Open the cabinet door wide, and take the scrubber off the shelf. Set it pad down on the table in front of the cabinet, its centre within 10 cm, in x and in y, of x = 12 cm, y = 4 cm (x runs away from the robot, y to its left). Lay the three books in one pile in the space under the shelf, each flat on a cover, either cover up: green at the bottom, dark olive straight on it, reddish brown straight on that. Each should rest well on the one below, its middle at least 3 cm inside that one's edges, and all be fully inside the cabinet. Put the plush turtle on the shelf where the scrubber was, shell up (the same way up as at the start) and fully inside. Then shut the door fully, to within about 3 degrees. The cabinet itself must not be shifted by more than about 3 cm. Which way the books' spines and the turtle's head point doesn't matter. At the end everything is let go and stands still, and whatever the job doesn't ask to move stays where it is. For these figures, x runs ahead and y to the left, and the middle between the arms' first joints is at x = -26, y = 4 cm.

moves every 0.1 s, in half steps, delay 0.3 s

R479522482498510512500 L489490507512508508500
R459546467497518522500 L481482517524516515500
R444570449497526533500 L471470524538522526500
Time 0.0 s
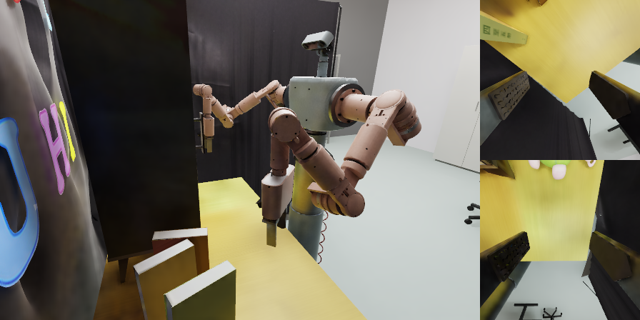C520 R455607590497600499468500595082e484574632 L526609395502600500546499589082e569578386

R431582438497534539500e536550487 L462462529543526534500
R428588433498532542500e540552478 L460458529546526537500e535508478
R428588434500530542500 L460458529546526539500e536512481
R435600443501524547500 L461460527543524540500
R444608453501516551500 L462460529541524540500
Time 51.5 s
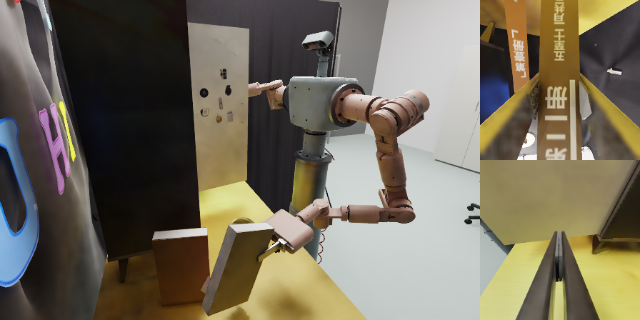C520 R459620576531534411406500467000e485545662 L510631399421517441560507420035e645616434

L566458608514518528490e558472499
L556460613517520529490e544478503
L522472618527524531490
L491482624538528530490
L449494616542530525490
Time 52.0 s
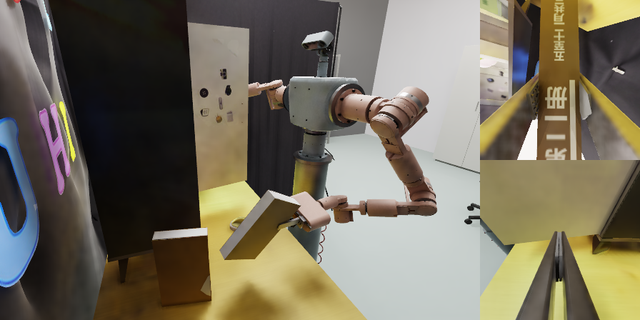C520 R459620576531534411406500467000e485545662 L531618428413497452545533417035e662609435

L420506601544532520490
L401514584546530514490e429530515
L393520575544528509490e426526523
L390522567543526504490
L387520569543526504490
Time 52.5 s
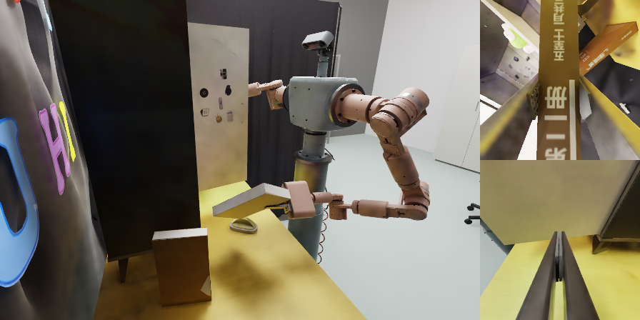C520 R459620576531534411406500467000e485545662 L522617457404491474512571430035e653613434

L387520569542524502490
L389518569542524500490e400510514
L385518564541526497490e397504509
L382518554539524497490
L383514527532520494490
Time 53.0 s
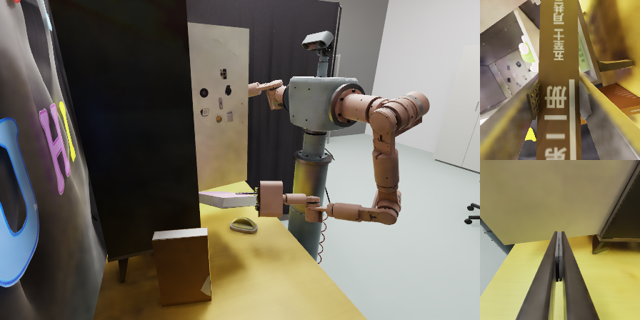C520 R459620576531534411406500467000e485545662 L494624476400495494497594465035e630618436

L386506500523516495490
L391502473515512495490
L398498454506510496490
L410498449503508497490
L420498451501506496490e428466462
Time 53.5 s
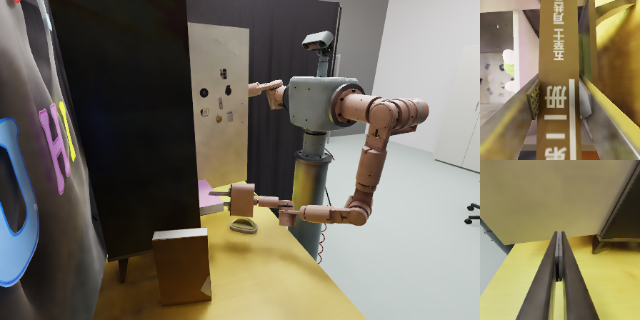C520 R459620576531534411406500467000e485545662 L465629484401499512499600496035e602616432

L446510466e450474480
L464518481
L484518492497500501531
L494510498497500501531
L500506500500500500521
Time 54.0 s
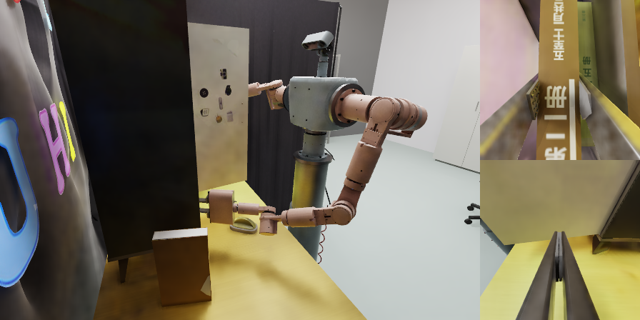C520 R459620576531534411406500467000e485545662 L446631473402502517502600501035e584609423

hold
hold
hold
L532502511499500497500
L564500522499500496500
